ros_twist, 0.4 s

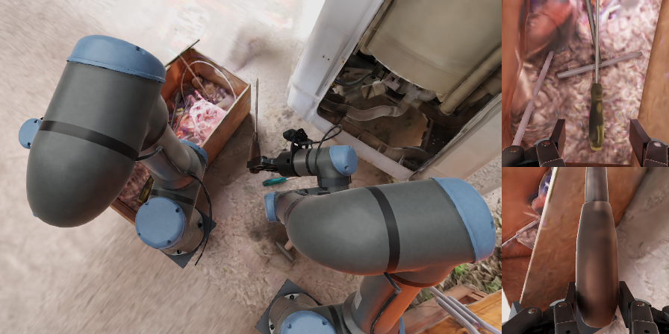R 290 145 261, -33 66 -67, 40 -55 -73, 39. L 56 491 240, 23 -23 -94, 18 -94 28, 61. Camera 76 1 1232, 20 15 -97, 60 -80 0

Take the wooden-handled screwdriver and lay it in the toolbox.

right_twist: {linear: {x: 0.077, y: -0.054, z: 0.160}, angular: {x: 0.49, y: -0.18, z: 0.03}}
right_gripper: {position: 0.000}
left_twist: {linear: {x: 0.000, y: 0.000, z: 0.000}, angular: {x: 0.00, y: 0.00, z: 0.00}}
left_gripper: {position: 0.060}
